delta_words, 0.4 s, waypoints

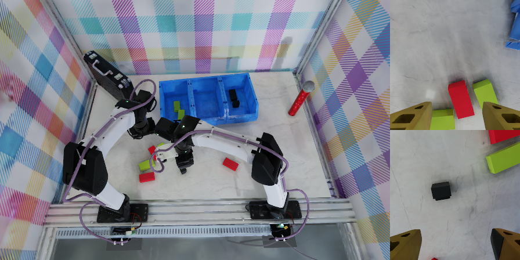R -68 816 345, -13 99 8, -30 -11 95, 61. L -226 835 458, -6 98 18, 95 0 31, 45. Camera 957, -1 87 49, 100 2 0

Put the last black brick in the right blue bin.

R right 2 down 87 near 12 tipnear 5 ccw 5 tipright 9 open 1 L right 0 tipaway 0 open 1
